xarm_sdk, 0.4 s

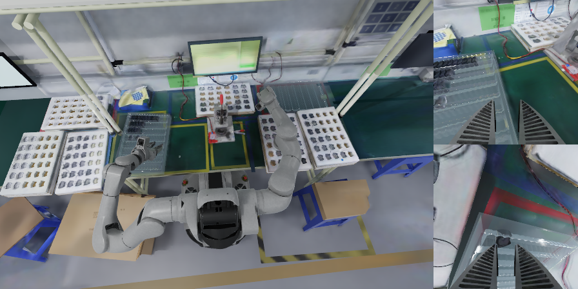R 752 -447 50, 40 -41 -82, 88 42 22, 30. L 451 317 145, 67 -25 -70, -34 -94 0, 41. Camera -167 9 1290, 46 -3 -89, -8 -100 -1
right.set_servo_cartesian([752.3, -446.9, 50.1, 164.7, 31.7, 107.4])
right.set_gripper_position(211)
left.set_servo_cartesian([450.8, 316.6, 144.9, 179.7, -45.4, -20.0])
left.set_gripper_position(292)

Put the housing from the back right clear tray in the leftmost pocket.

right.set_servo_cartesian([752.5, -446.3, 46.3, 164.7, 31.7, 107.5])
right.set_gripper_position(210)
left.set_servo_cartesian([450.8, 316.6, 144.9, 179.7, -45.4, -19.9])
left.set_gripper_position(300)
